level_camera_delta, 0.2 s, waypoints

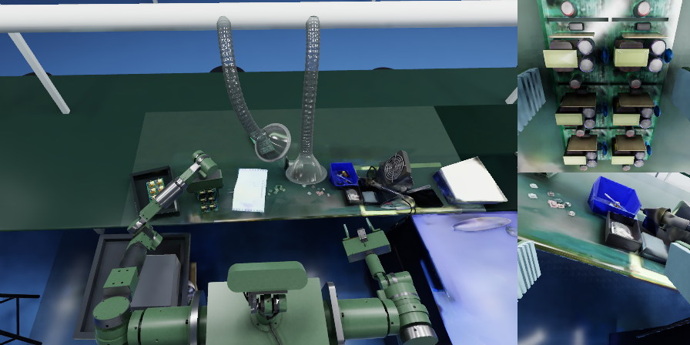R 410 1165 548, -4 38 92, 93 -31 17, 86. L -214 1239 728, 1 100 0, 98 -1 20, 86. Camera 1258, 1 82 57, 100 -1 0

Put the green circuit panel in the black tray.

L500508499500500500500
